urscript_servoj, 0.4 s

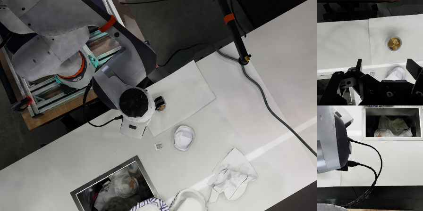R joints 12 -36 17 -161 16 125 17, 288 173 161, -3 5 -100, 1 100 5, 88. Camera 420 163 1265, -12 5 -99, 44 90 0
servoj([0.2121, -0.6228, 0.3036, -2.8024, 0.2765, 2.1865, 0.2964])
rq_move(0)

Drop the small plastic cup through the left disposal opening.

servoj([0.2517, -0.4994, 0.4504, -2.8201, 0.3027, 2.3563, 0.4373])
